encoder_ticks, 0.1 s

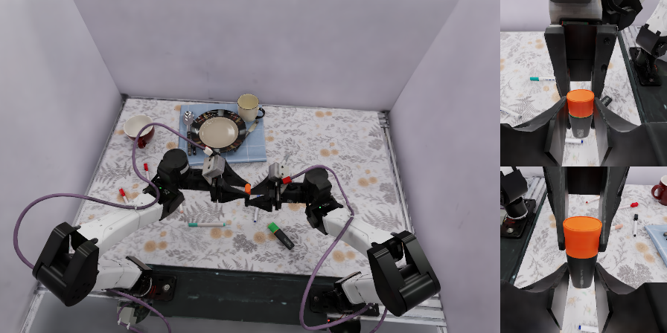R joints 29 81 36 41 -62 -5, 229 -3 195, -2 100 -4, 100 2 3, 26. L joints -29 75 42 31 60 1, 229 5 242, 1 -100 -2, -100 -1 1, 26. Camera -132 -20 943, 53 2 -85, 7 -100 1
2381,2967,2454,2520,1344,1997,26,1714,2898,2523,2398,2735,2059,26

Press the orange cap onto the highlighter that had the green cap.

2381,2967,2454,2520,1344,1998,0,1714,2899,2523,2398,2735,2059,47
